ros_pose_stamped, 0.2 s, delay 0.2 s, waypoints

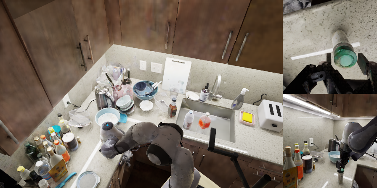R 575 89 110, 16 3 -99, -17 99 0, 52. Camera -111 442 1356, 51 -53 -68, -72 -69 0
pose: {position: {x: 0.5747, y: 0.0892, z: 0.1103}, orientation: {x: -0.083, y: 0.993, z: 0.008, w: 0.082}}
gripper: {position: 0.0518}

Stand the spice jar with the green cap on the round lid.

pose: {position: {x: 0.5718, y: 0.0895, z: 0.1076}, orientation: {x: -0.074, y: 0.993, z: 0.006, w: 0.089}}
gripper: {position: 0.0519}
